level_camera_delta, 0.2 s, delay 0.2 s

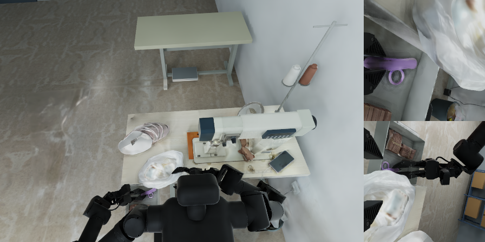R -72 1150 349, -85 53 -2, -14 -20 97, 69. L -285 1347 317, 61 73 30, 42 1 -91, 21. Camera 1262, -2 84 55, 100 3 0

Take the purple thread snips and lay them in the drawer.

R500500500500500500501 L500502501500499500515
